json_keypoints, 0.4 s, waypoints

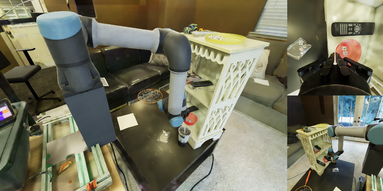R 617 -51 146, 29 -4 -95, 94 -15 30, 5. Camera -8 -514 907, 40 71 -58, 86 -51 -3
{"arm": {"points": [582.2, -45.6, 261.0, 605.7, -49.0, 142.7, 629.2, -52.8, 150.2]}}

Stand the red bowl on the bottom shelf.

{"arm": {"points": [591.3, -48.1, 257.7, 615.8, -51.7, 139.7, 637.5, -55.1, 146.5]}}
